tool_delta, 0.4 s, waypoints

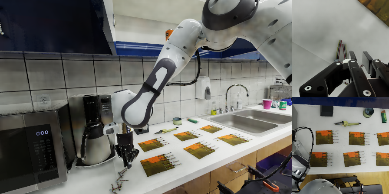R -105 378 499, 1 100 -1, 84 -2 -55, 18. Camera 424, -1 13 99, 100 5 0

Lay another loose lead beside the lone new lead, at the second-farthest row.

R486489498502500494499
